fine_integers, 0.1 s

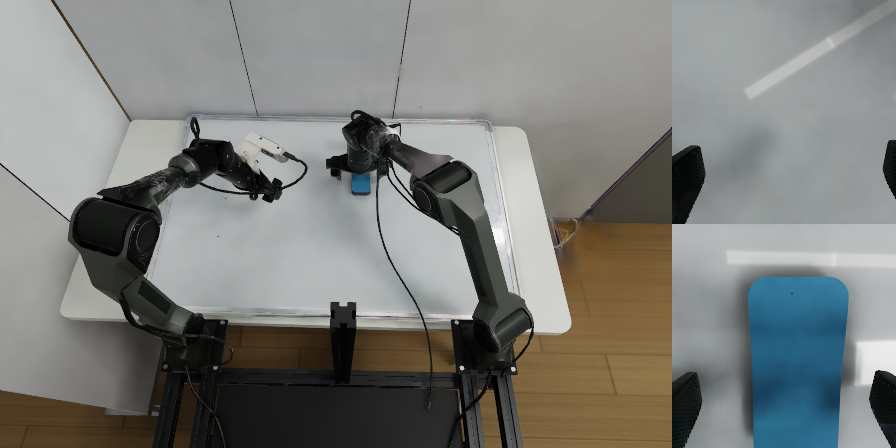R 434 -53 34, 18 -2 -98, 1 -100 2, 94. L 345 187 124, 32 -19 -93, -51 -86 0, 99. Camera -199 -8 938, 47 1 -88, 1 -100 -1
43411,-5310,3396,31051,115,2772,9354,34474,18680,12383,28801,-7913,5569,9948

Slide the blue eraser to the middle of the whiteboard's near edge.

43617,-5516,3296,31110,-13,2774,5275,34456,18692,12361,28801,-7916,5569,10015
